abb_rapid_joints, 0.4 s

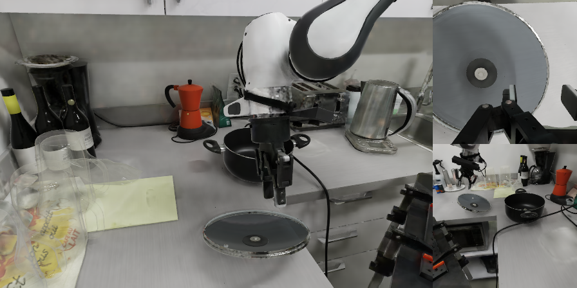R joints -31 29 55 -129 -6 134 -22, 418 266 178, -32 22 -92, -71 59 38, 55. Camera 254 653 509, 56 -69 -47, -77 -64 2
MoveAbsJ [-30.7,28.9,55.2,-128.6,-6.4,133.9,-22.0], vmax, fine, tool0;
g_MoveTo 54.6;

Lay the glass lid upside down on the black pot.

MoveAbsJ [-28.8,30.9,55.7,-129.6,-6.1,137.8,-20.4], vmax, fine, tool0;
g_MoveTo 54.5;
